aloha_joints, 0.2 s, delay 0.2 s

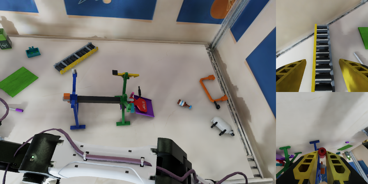R joints 79 130 119 -65 27 -97, 175 164 106, 47 11 -87, 8 98 17, 16. L joints 18 73 24 -2 -24 -26, 260 462 44, 42 57 -71, 80 -60 0, 78. Camera -1 -2 699, 53 -14 -84, -8 -99 12
[0.313, 1.278, 0.422, -0.029, -0.418, -0.459, 0.84, 1.379, 2.267, 2.070, -1.139, 0.469, -1.696, 0.18]

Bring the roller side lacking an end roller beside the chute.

[0.313, 1.277, 0.422, -0.029, -0.418, -0.459, 0.84, 1.424, 2.376, 1.994, -1.084, 0.526, -1.730, 0.01]
